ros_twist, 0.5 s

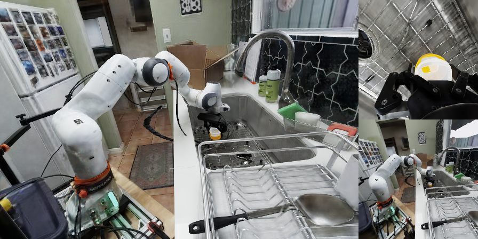R 707 -63 48, 0 0 -100, -5 100 0, 88. Camera -129 -634 676, 62 65 -44, 67 -73 -13

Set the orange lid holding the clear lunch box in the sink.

twist: {linear: {x: 0.000, y: 0.000, z: 0.072}, angular: {x: 0.00, y: 0.00, z: 0.00}}
gripper: {position: 0.088}
